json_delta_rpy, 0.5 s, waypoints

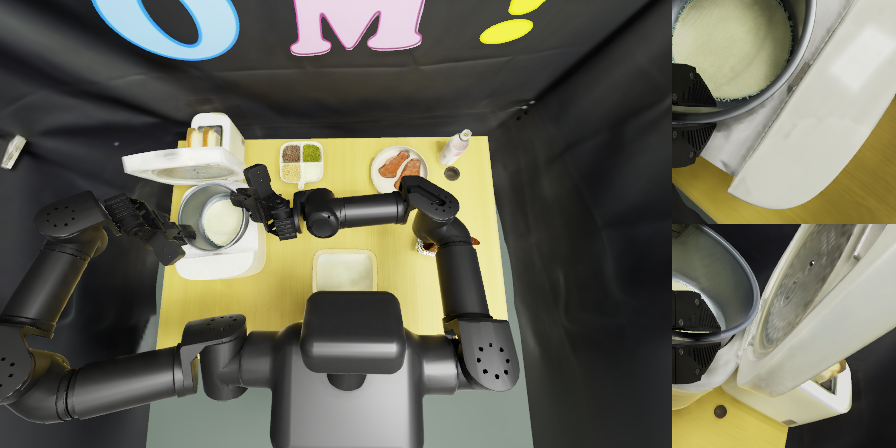R 397 315 209, 39 71 -59, 58 -69 -44, 10. L 275 470 170, 3 -3 -100, -63 78 -4, 15. Camera 152 7 1029, 19 2 -98, 0 -100 -2

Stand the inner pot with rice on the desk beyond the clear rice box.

{"right": {"position": {"x": 7.3, "y": -1.5, "z": 12.6}, "rotation": {"roll": 0.7, "pitch": -0.5, "yaw": -1.2}, "grip": 0.00}, "left": {"position": {"x": 2.2, "y": -3.2, "z": 11.7}, "rotation": {"roll": -0.7, "pitch": -0.4, "yaw": -0.1}, "grip": 0.00}}
